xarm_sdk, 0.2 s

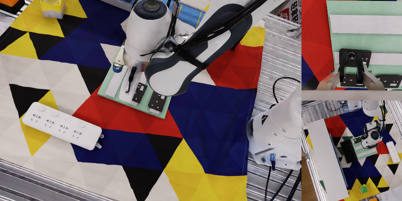R 458 10 41, -1 3 -100, 2 -100 -3, 15. Camera 399 423 743, -1 -49 -87, -94 -30 18
arm.set_servo_cartesian([457.5, 9.9, 41.2, -178.5, 0.4, 1.0])
arm.set_gripper_position(163)

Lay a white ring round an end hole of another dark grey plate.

arm.set_servo_cartesian([452.8, 28.0, 40.7, -180.2, -0.1, 0.4])
arm.set_gripper_position(108)
